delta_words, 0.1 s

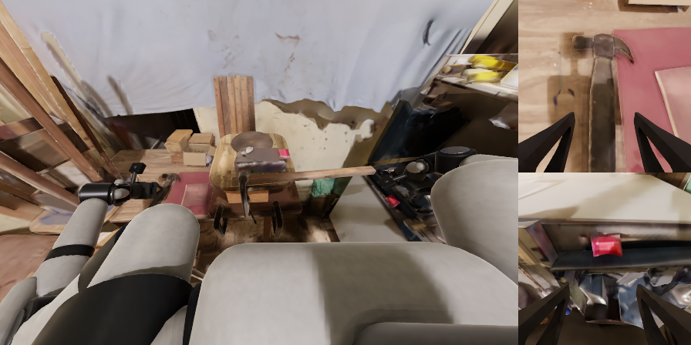R 595 470 370, 35 94 3, -7 0 100, 72. L -477 512 410, 2 74 67, 100 0 -2, 64. Base. Camera 585, 0 71 71, 100 0 0

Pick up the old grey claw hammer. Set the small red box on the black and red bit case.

R left 6 down 8 ccw 1 tipleft 1 open 1 L right 0 tipaway 0 open 1
